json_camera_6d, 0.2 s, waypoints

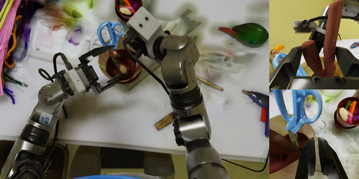R -7 -121 609, -63 -26 73, 60 -76 24, 6. L -39 -65 540, 89 -45 -11, 46 88 14, 59. Camera 704, 6 -13 -99
{"right": {"position": [-0.007, -0.121, 0.609], "rotation": [-0.495, -0.593, -0.635, 0.602, -0.761, 0.242], "gripper": 0.006}, "left": {"position": [-0.039, -0.065, 0.540], "rotation": [-0.033, 0.175, -0.984, 0.461, 0.876, 0.141], "gripper": 0.059}}

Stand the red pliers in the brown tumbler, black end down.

{"right": {"position": [-0.007, -0.121, 0.609], "rotation": [-0.495, -0.592, -0.636, 0.601, -0.762, 0.241], "gripper": 0.000}, "left": {"position": [-0.035, -0.061, 0.542], "rotation": [-0.034, 0.166, -0.986, 0.450, 0.883, 0.133], "gripper": 0.018}}
